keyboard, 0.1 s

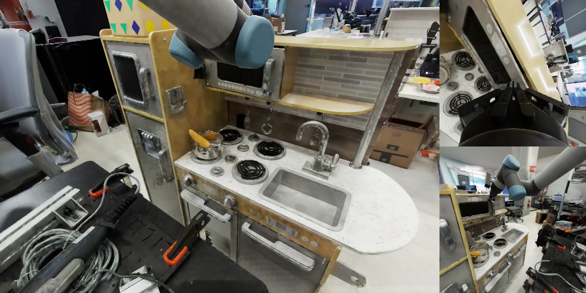R 120 124 688, 52 61 60, 69 -71 14, 1. Camera 581, -2 55 84, 100 3 0

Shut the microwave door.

> d1 w2 x1
